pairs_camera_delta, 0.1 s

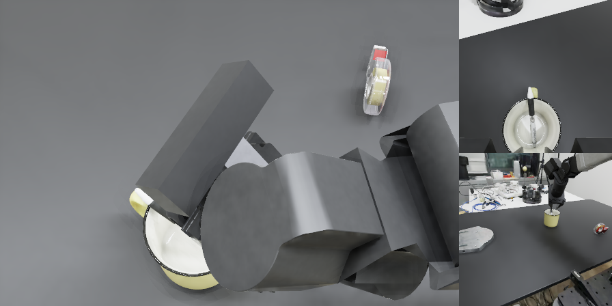R 0 65 448, -60 -5 80, 52 -78 34, 26. Camera 557, 0 -45 -89

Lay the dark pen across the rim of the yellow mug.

position x=-19 y=-3 z=+20 rotation rx=+1.1 ry=+0.5 rz=-3.6 grip=-1
